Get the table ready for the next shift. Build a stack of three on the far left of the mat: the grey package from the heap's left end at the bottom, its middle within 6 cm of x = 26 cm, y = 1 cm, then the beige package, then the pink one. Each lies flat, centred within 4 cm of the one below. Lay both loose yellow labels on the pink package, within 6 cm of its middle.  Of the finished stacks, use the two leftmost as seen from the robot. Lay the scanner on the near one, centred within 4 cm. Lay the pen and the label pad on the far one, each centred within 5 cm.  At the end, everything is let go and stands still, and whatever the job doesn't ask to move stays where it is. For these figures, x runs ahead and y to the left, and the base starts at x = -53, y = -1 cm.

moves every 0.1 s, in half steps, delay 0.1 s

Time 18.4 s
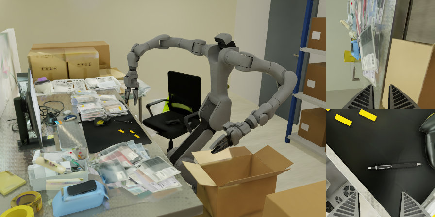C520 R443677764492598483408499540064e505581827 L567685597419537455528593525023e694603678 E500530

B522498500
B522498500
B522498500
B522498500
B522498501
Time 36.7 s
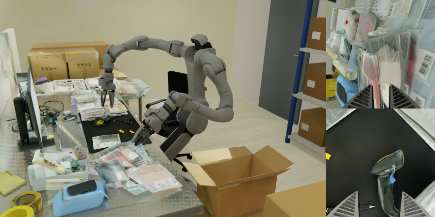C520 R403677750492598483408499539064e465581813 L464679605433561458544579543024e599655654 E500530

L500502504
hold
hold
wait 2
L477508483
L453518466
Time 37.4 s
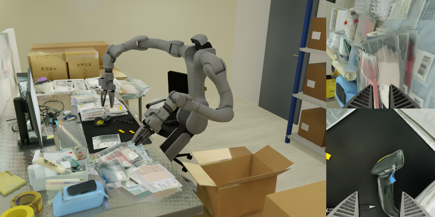C520 R403677750492598483408499539064e465581813 L463680606433561459545578544024e598655654 E500530

L459510468
L458508463497498501500
L449514458
L458510470e462494469
L480508486e487492476
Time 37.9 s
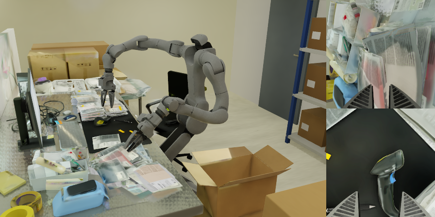C520 R403677750492598483408499539064e465581813 L453685598433561458544578544024e590655650 E500530

L495514490
L501518496
L504518501
L505512504
L507508505
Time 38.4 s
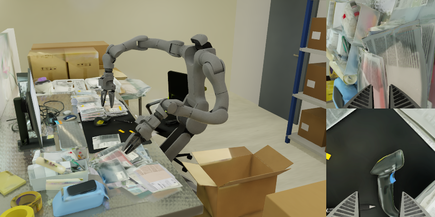C520 R403677750492598483408499539064e465581813 L452687596433560457543579543024e590654648 E500530

L512504509
L519502511
L523502513e518494496
L524504511e519492494
L523504513
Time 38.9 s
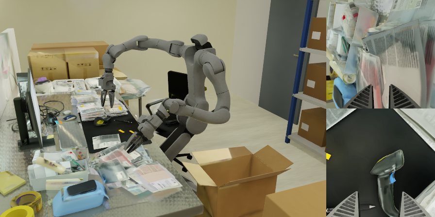C520 R403677750492598483408499539064e465581813 L455687598433560457543579543024e593654648 E500530

L522502515
L519498511
L517494506
L521480506
L527468508
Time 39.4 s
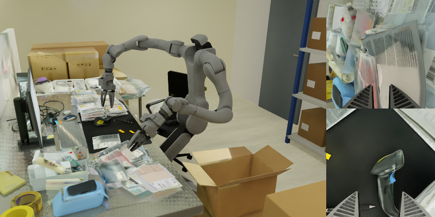C520 R403677750492598483408499539064e465581813 L459685602433561458544578544024e597653649 E500530

L544470508497498503500e546484498
L553482507495498507500e567480508
L554494509496498505500
L534502506
L526500503499498502500
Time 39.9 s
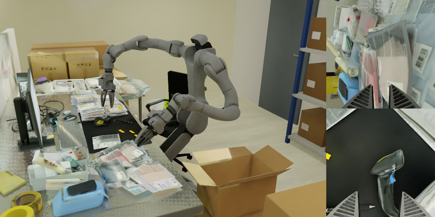C520 R403677750492598483408499539064e465581813 L469680605431558457541581543024e608650651 E500530

L525496501499498504500
L526498503499500504500
L522498504
L518500504
L514498503499500502500
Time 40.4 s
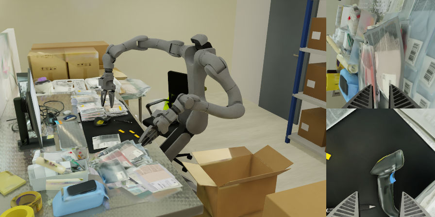C520 R403677750492598483408499539064e465581813 L474680606430556456539582542024e615647654 E500530

L514496503
L514498503497500503500
L513498500
L510500502
L504498500
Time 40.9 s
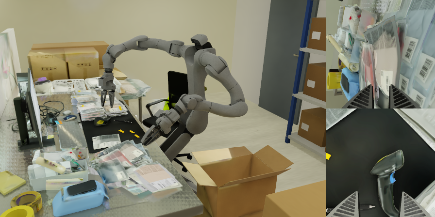C520 R403677750492598483408499539064e465581813 L477679606429554455538583541024e619646656 E500530

hold
hold
hold
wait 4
L506510500493500512500
L511522500487500525500
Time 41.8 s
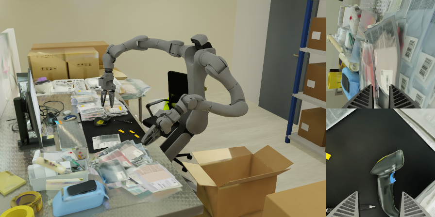C520 R403677750492598483408499539064e465581813 L477678606428552454535585540024e621645657 E500530

L523546502485498524500
L523550506485500524500
L513552505485500524500
L506556500485500524500
L500538500493500514500
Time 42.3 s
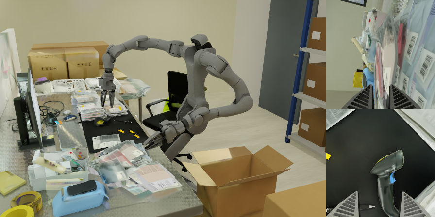C520 R403677750492598483408499539064e465581813 L479684605418525448512596526024e630641667 E500530

L489520496
L477504492
L481504493
L483504494
L483504494
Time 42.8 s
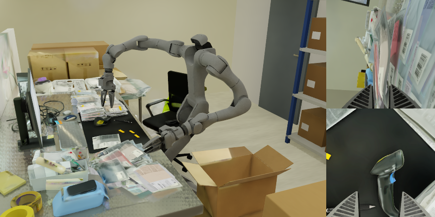C520 R403677750492598483408499539064e465581813 L476688603417520447508597524024e626643667 E500530

L483504494
L489504496
L489504496
L489504496
L487504495
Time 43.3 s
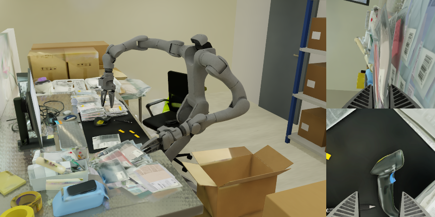C520 R403677750492598483408499539064e465581813 L473688602417520448508597524024e624645665 E500530

L487504495
L491504497
L494504498
L498504499
hold
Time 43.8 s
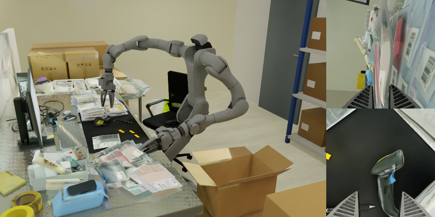C520 R403677750492598483408499539064e465581813 L472689601417520448508597524024e623646665 E500530

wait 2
L497502501500500500475
L497500501500500500475
L500500500500500500492
L501500498500500500495
hold
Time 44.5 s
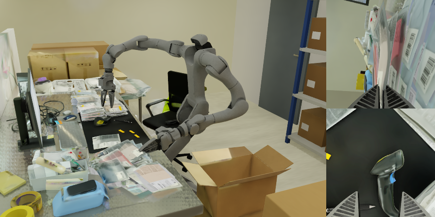C520 R403677750492598483408499539064e465581813 L471689601417520448508597524004e623646665 E500530

hold
L500496500497500503496
L500494500495500507496
L512486519494502504496
L527482538496504500496
L533480544494504500496
L529484536496504499496
